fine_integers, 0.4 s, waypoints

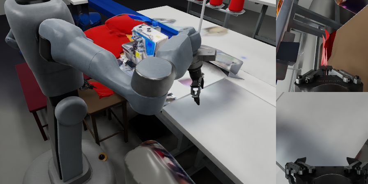R 522 -390 155, 31 -14 -94, -79 -59 -17, 103. L 279 350 -170, 79 -49 -36, -45 -6 -89, 4. Camera -109 -857 751, 42 67 -61, 85 -53 0
52175,-39003,15533,-27326,14144,-5458,10275,27929,34952,-17022,-14037,18346,-14795,369

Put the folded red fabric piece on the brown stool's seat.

52092,-39035,15492,-27325,14159,-5474,10318,26816,35060,-19022,-15065,18764,-14495,2341
